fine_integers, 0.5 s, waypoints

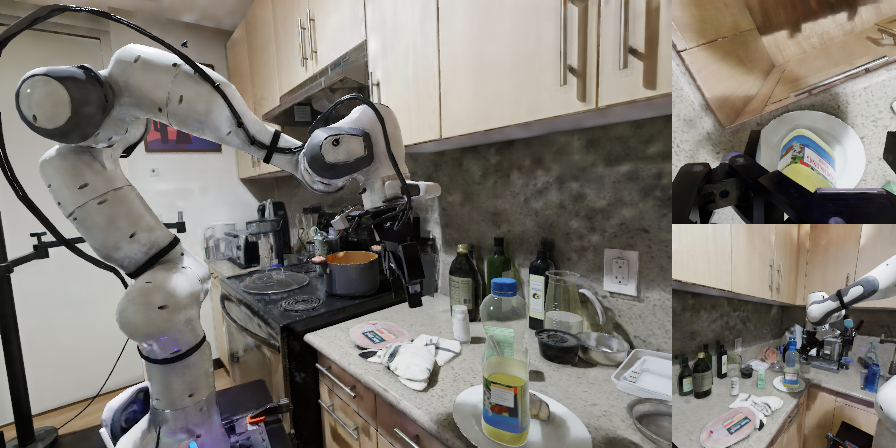R 370 -203 206, 4 -18 -98, 32 93 -16, 88. Camera 32 -665 411, 41 90 -11, 90 -42 -6
36986,-20348,20581,4851,30229,-2712,8820

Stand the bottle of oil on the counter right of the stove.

42616,-21882,23519,4882,28006,-2173,8820
